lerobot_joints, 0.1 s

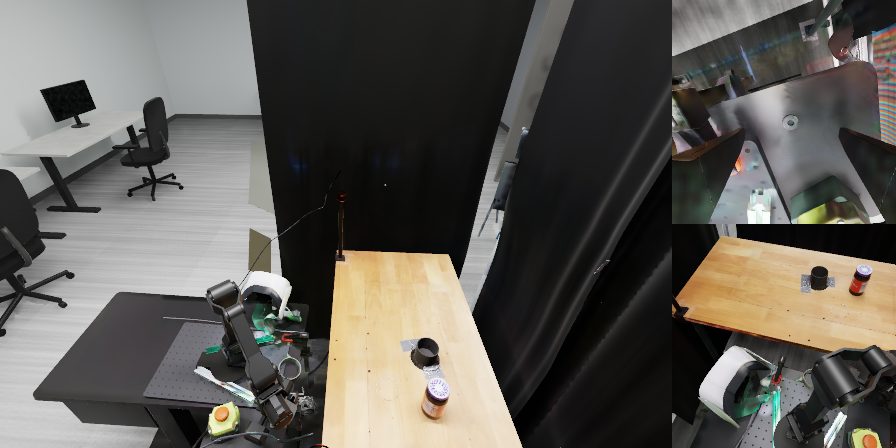R joints -46 95 47 -42 0 -31, 174 -179 25, 0 0 -100, -25 -97 0, 86. Camera 426 -616 1076, -10 82 -56, 99 12 0
{"j1.pos": -45.5, "j2.pos": 94.8, "j3.pos": 46.9, "j4.pos": -42.2, "j5.pos": 0.0, "j6.pos": -31.2, "grip.pos": 100}

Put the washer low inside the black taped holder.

{"j1.pos": -45.5, "j2.pos": 95.4, "j3.pos": 46.4, "j4.pos": -41.1, "j5.pos": 0.0, "j6.pos": -31.2, "grip.pos": 93}
